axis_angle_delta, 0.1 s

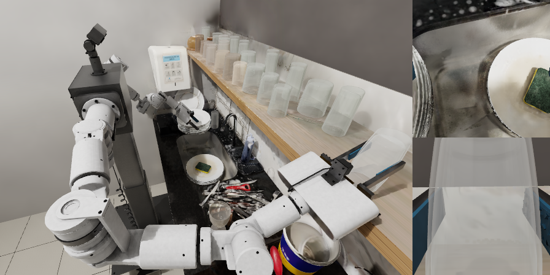R 600 -773 824, 91 1 42, 1 -100 0, 54. L 481 183 335, 65 -18 -74, -26 -97 1, 94. Camera 180 -932 1083, 25 76 -60, 95 -31 0

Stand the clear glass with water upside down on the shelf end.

right gripper: 1.4
left position: -0.2 -0.3 -0.2; rotation: 0.20 0.56 -0.81 0.5; gripper: 9.4
